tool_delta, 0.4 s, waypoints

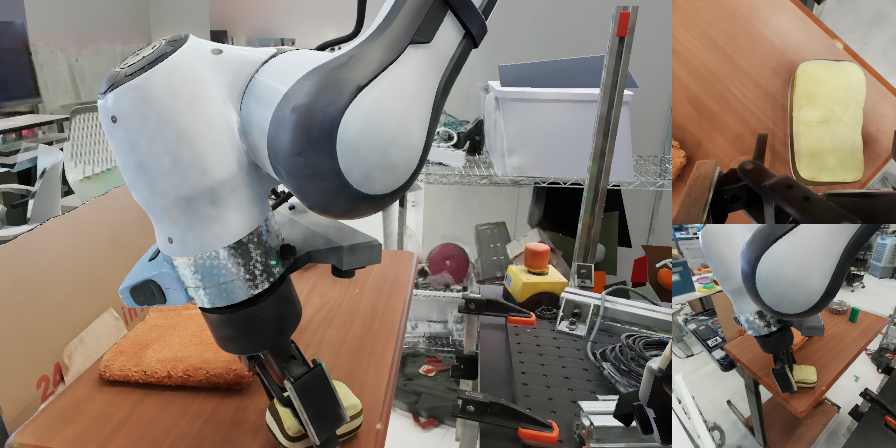R -30 338 462, 29 94 19, 54 0 -84, 88. Camera 363, 0 30 95, 100 0 0

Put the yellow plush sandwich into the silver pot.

R503497503500500499447
